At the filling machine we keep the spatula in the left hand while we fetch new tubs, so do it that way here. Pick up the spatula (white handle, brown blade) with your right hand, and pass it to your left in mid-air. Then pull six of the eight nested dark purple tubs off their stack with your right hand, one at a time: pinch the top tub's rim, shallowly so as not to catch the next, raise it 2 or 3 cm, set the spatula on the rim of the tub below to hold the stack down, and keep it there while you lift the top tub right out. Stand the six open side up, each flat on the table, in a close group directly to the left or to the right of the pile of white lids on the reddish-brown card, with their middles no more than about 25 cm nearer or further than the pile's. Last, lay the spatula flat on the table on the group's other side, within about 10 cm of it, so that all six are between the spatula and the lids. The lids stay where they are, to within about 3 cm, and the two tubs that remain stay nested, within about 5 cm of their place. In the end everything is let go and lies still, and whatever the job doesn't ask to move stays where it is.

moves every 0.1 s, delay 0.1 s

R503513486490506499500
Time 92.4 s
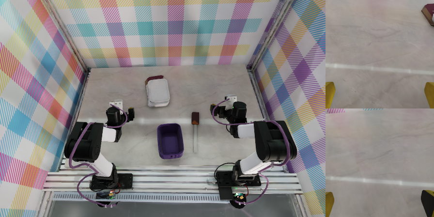C559 R573719388484546587599509513093 L431723386497549587600499504093

R505526472481513498500
R491518458477516497485
R478503450477518497485
R465492441477517496478
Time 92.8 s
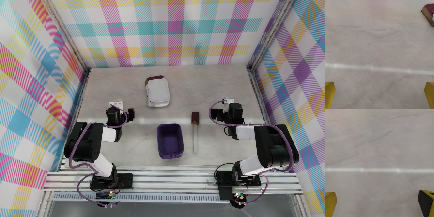C559 R567723379489560579599509506079 L431723386497549587600499504093

R462489438476518496485
R461488440477517495479
R463489441478516493487
R472491449481515492485
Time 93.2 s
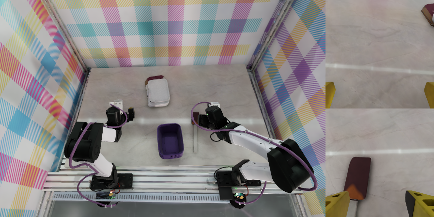C559 R545716362491575565599510503053 L431723386497549587600499504093

R478493459484513492491
R495502470488512491492
R505506476491510490500
R512504485495508491500
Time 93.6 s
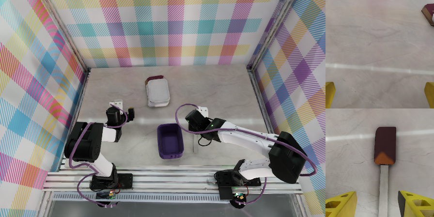C559 R535716351497584554600506496042 L431723386497549587600499504093

R512500493498506493500
R509495499501505495500
R507494501502504496500
R507493501502503496500
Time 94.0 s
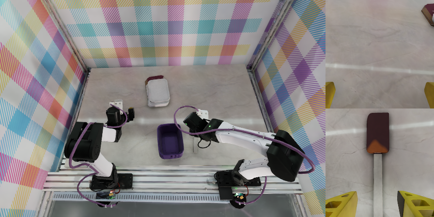C559 R536717349500586551600504493042 L431723386497549587600499504093

R506493501502503496500
R505495501502502496500
R504497501502501497500
R503499500
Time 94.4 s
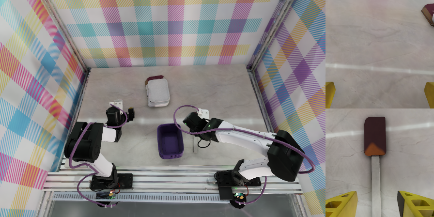C559 R537715350503585553600502491042 L431723386497549587600499504093

hold
hold
hold
hold
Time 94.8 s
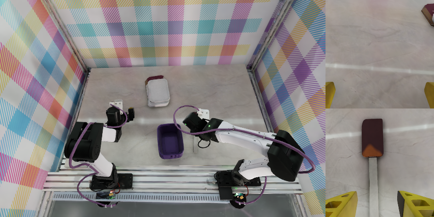C559 R538715350505584553600500491042 L431723386497549587600499504093

R496507495496500502500
R493514489492500504500
R490525481487500505500
R488534475482499506500
R489540473481498505500
R492543472482498504500
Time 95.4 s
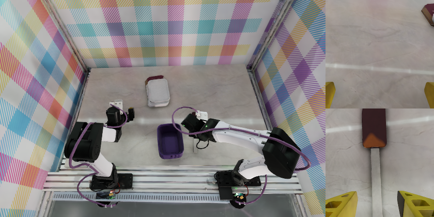C559 R536722346504590544600501490042 L431723386497549587600499504093

R495541476485498503500
R496537481489499503500
R495529488493499504500
R495524491495499505500
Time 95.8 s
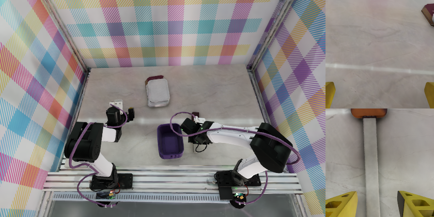C559 R536732341506594535600497491042 L431723386497549587600499504093

R496519492495499504500
R497517492495499504500
R498514492496499503500
R499512491496499503500
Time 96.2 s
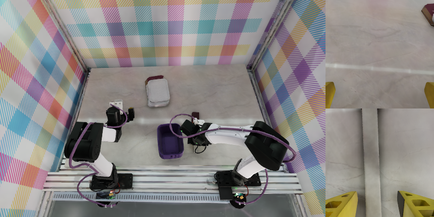C559 R536734341505594534600498491042 L431723386497549587600499504093

R499511492496500503500
R499510492496500503500
R499510492496499503500
R500510491496499502500
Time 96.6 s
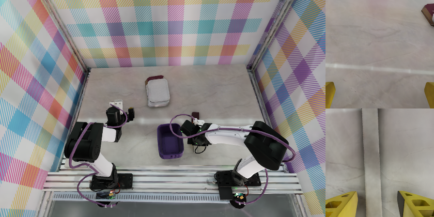C559 R535735341504594534600499491042 L431723386497549587600499504093

R500508492496499502500
R499505495497499501500
R500505495497500501500
R501505495
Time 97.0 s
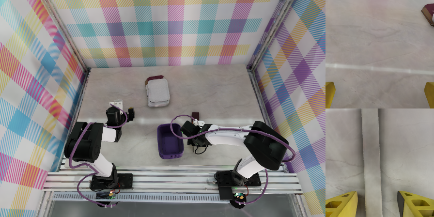C559 R535736341503594533600500491042 L431723386497549587600499504093

R501505495
R500503496
R500502497
R500502497497500500460
R500502497497500500460
R500502497497500500479
R500502497497500500484
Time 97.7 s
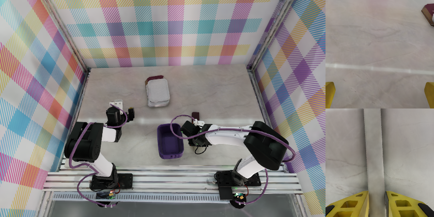C559 R535736340503594533600500491017 L431723386497549587600499504093

R500502497498500500484
R500502498498500500484
R498493499497497501490
R495483500495495502490
R492463510497495511490 L509500499496502493500
R490443521500495520490 L517501498492505486500
R492421538507499531490 L528486500492507476494
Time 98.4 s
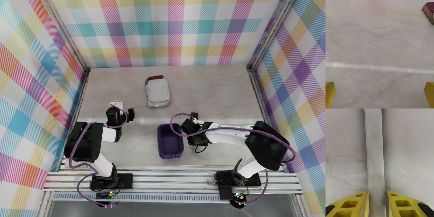C559 R534732341495596527599508492017 L432725384498554584600497504093

R491406551514502539490 L536466505495509467494
R484409554517503542490 L541448509497510461490
R477416551517503542490 L543444507496511458493
R460422547519501544490 L545447504493512456491
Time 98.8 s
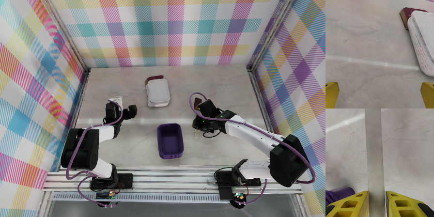C559 R535711355465586536589543483017 L441714387521552583594466497082

R447418548522501547490 L546449501491513455494
R438414547524502550490 L546447500491514455491
R436414545524503551490 L545442500492514454494
R437421540522503551490 L544440500493514454491
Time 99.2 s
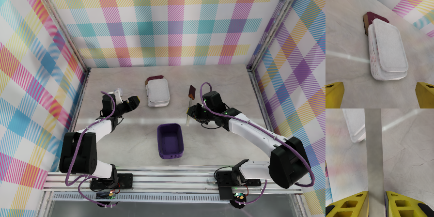C559 R521697366437561548563576486017 L452702388549544575572431493071

R437427533520502550490 L542439500494515454494
R439429529519501548490 L541438501496515455491
R443425528519502547490 L541437503497515457493
R451429523519502541490 L540441505498513461491
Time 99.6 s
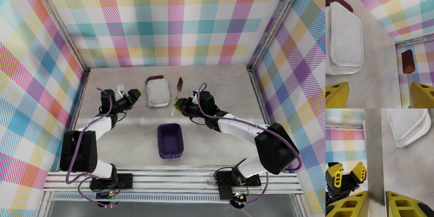C559 R502693374421533552531594488017 L461691389570525567536407497060

R459434519518502536490 L541442506499512464494
R472440516516503528490 L545451509501511471495
R482443515516504523490 L547460512502509477500
R492443514516505518490 L546467513504507485500
